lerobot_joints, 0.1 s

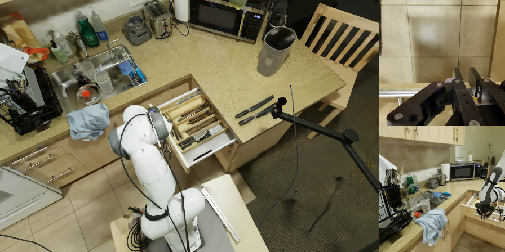R joints 6 41 -10 -126 31 165 52, 513 -78 -95, 0 1 -100, 99 13 0, 15. Camera -143 -4 1306, 42 -18 -89, -39 -92 0
{"j1.pos": 6.0, "j2.pos": 41.1, "j3.pos": -10.3, "j4.pos": -126.2, "j5.pos": 30.6, "j6.pos": 164.8, "j7.pos": 52.2, "grip.pos": 17}

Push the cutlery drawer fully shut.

{"j1.pos": 3.0, "j2.pos": 42.7, "j3.pos": -12.6, "j4.pos": -123.3, "j5.pos": 29.0, "j6.pos": 163.3, "j7.pos": 49.5, "grip.pos": 18}
